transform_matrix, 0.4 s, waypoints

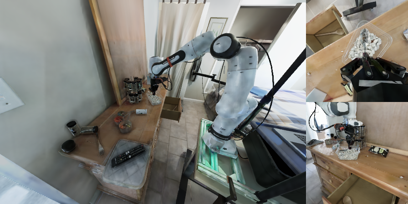R 597 -143 374, -6 0 -100, 22 98 -1, 6. Camera 234 598 801, 38 -75 -54, -88 -47 4
matrix: -0.974 0.218 -0.055 0.597 0.218 0.976 0.003 -0.143 0.055 -0.009 -0.998 0.374; gripper: 0.006

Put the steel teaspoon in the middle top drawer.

matrix: -0.976 0.205 -0.078 0.590 0.204 0.979 0.014 -0.141 0.079 -0.002 -0.997 0.411; gripper: 0.000
